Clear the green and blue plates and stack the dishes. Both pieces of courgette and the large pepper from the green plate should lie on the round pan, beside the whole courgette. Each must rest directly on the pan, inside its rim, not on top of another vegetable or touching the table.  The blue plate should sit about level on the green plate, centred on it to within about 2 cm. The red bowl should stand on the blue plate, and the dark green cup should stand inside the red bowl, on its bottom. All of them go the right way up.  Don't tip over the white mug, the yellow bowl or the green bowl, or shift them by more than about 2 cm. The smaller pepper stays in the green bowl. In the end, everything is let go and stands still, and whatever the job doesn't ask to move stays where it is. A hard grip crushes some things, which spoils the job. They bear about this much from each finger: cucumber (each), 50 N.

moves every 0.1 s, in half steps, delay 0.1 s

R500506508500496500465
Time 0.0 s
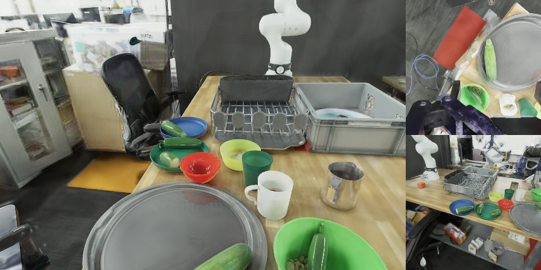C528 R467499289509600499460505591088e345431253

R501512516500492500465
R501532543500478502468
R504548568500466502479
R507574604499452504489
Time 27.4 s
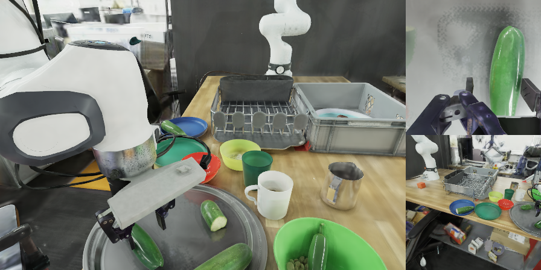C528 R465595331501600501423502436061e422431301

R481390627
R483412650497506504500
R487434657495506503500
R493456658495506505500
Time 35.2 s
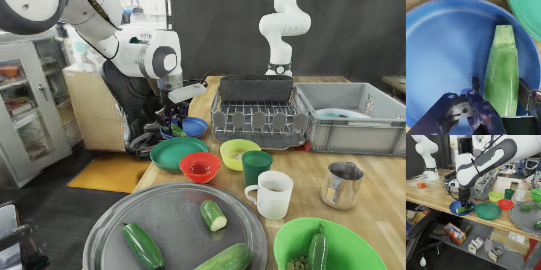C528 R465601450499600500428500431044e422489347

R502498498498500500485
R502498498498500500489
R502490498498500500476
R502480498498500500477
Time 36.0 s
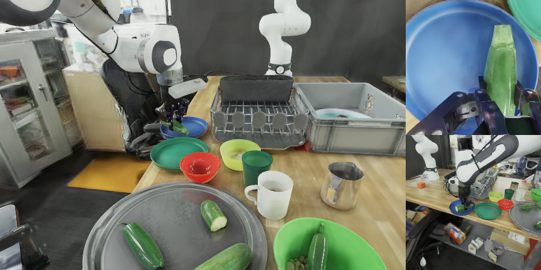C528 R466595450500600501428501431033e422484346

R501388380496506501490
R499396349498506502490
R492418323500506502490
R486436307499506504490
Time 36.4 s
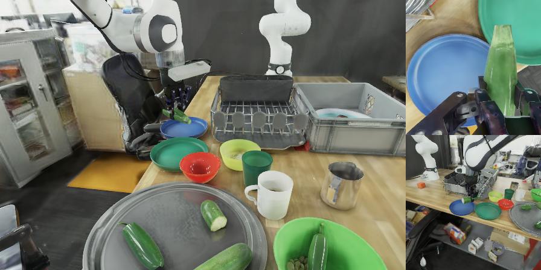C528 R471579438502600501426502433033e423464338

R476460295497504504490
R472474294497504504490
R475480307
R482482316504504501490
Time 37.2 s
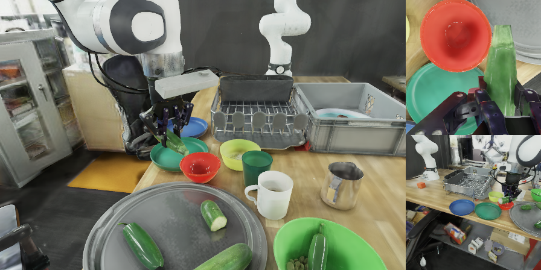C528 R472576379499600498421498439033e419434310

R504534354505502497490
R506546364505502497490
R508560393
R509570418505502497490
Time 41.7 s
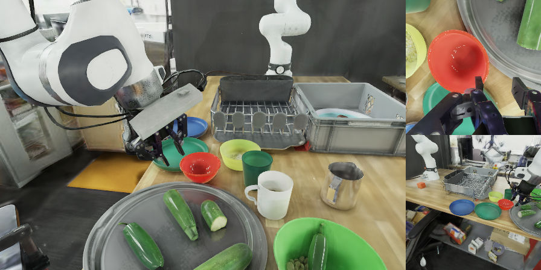C528 R475580372524595518422530444040e415432310

R513498499
R509494494
R508494493
R508494493
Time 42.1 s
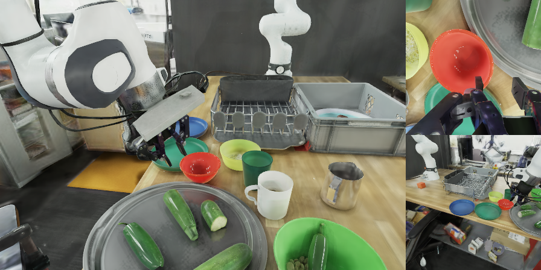C528 R476581373524595518422530445040e415433312

R506494493
R506494493
R503494495
R500494498
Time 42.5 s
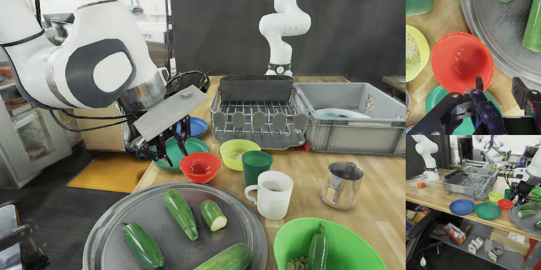C528 R477581373525595518422531445040e415433312

R498494498
R498494500
R498494500
R498494498
R498496498
R498496498
R496498497
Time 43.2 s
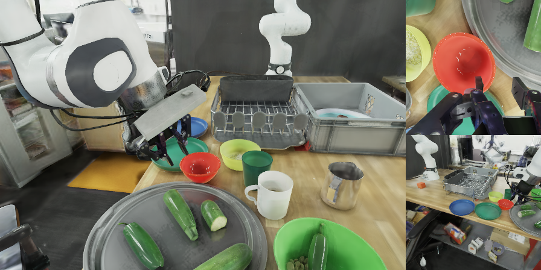C528 R477580373525595518422531445040e415433312

R497500495
R497500495
R497502495
R497500495
R497500495
hold
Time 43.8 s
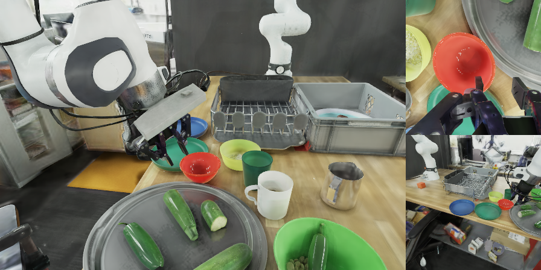C528 R477580373525595518422531445040e415432311

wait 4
R505510503
R509518506
R516536512
R523554515
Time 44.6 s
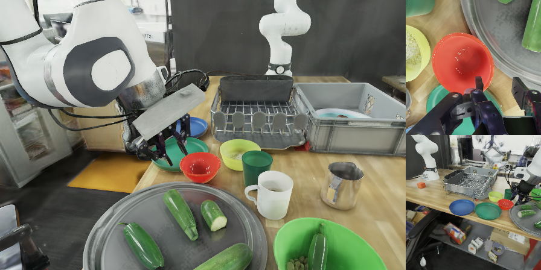C528 R477580372525595518422531445040e415433312

R528570520
R533580525
R532576525
R528568524
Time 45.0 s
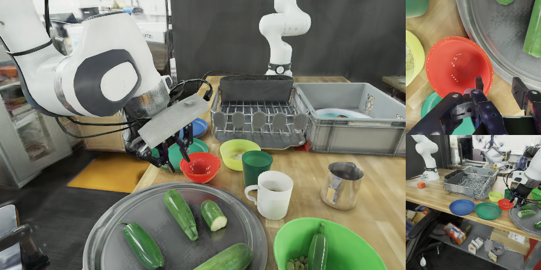C528 R478586372524596516422529445040e418436315

R521554519
R517540518
R515530515
R513522517
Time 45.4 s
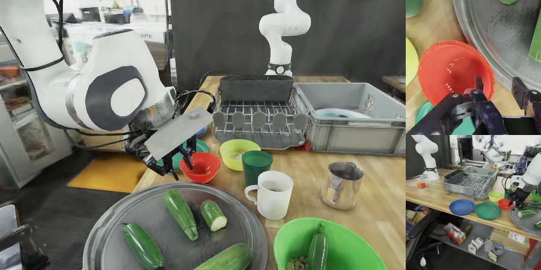C528 R480592373524596516422529445040e421440319

R513518517
R513518517
R511518515
R510518512
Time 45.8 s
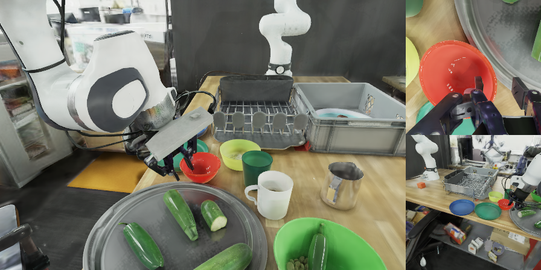C528 R480592374525595517422530445040e422441319

R507514508
R505508505
R504502503
hold
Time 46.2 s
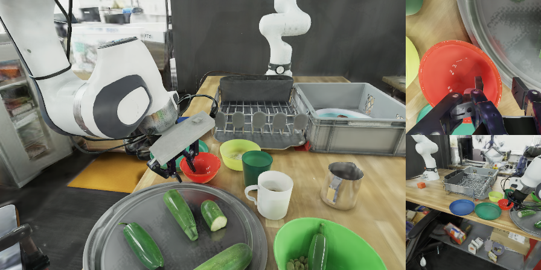C528 R481595375525595518422531445040e423443321

R498494500
R498496498
R496496497
R496496497
R496496497
R496496497
R496496497
R496496497
R496496497
R496496497
R496496497
R496496497
R496496497
R498496498
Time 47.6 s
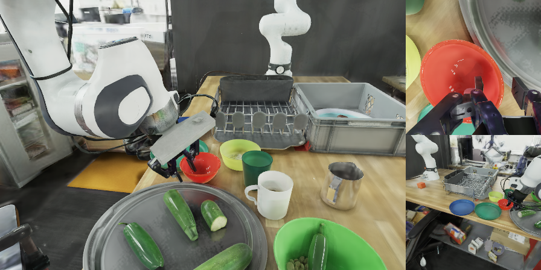C528 R481595375525595518422531445040e423443321

hold
hold
hold
hold
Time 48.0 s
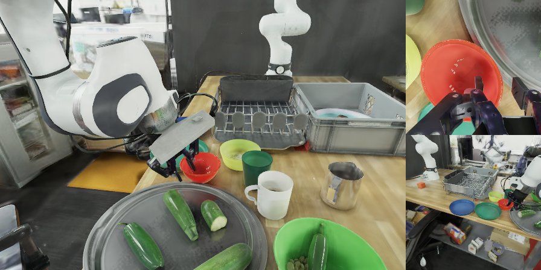C528 R481594375525595518422531445040e423443321

hold
R500502500500500500474
R500502500500500500474
R500500500500500500463
R500500500500500500473
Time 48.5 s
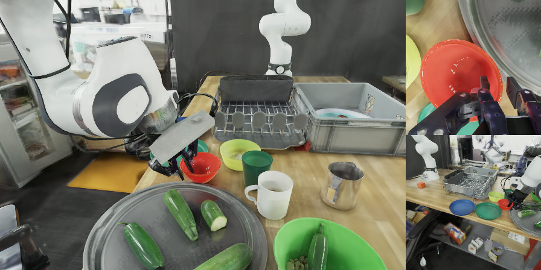C528 R481594375525595518422531445022e423443321

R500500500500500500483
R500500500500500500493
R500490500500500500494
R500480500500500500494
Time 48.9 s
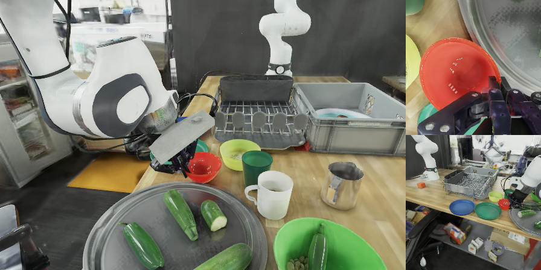C528 R481594375525595518422531445007e423443321

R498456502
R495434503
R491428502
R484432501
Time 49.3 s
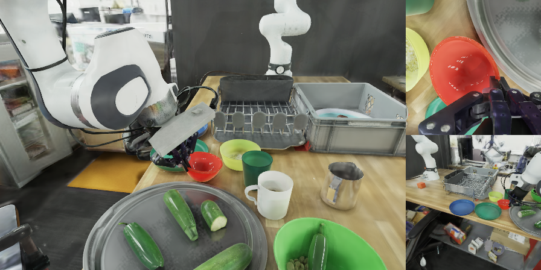C528 R482589376526595519423533445003e421440318

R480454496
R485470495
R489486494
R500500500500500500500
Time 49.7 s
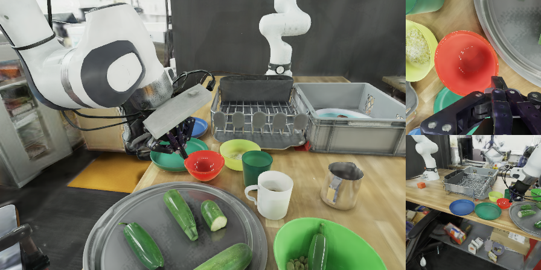C528 R481581377526595519423532445000e417435314

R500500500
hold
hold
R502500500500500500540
